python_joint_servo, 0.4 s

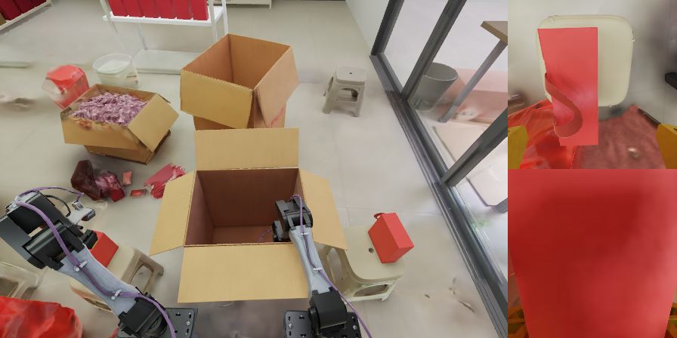R joints 12 183 93 -2 -7 -101, 322 -139 -376, -6 12 -99, 92 39 -1, 56. L joints 56 125 92 -56 2 69, 235 567 12, 2 -1 -100, -23 -97 1, 92. Camera -104 -51 815, 64 2 -77, 2 -100 -1
right.servo_j([0.215, 3.195, 1.622, -0.031, -0.130, -1.766])
right.gripper.move(0.056)
left.servo_j([0.971, 2.187, 1.604, -0.986, 0.030, 1.200])
left.gripper.move(0.092)

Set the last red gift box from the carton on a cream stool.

right.gripper.move(0.051)
left.servo_j([0.928, 1.993, 1.536, -1.082, 0.100, 1.138])
left.gripper.move(0.093)
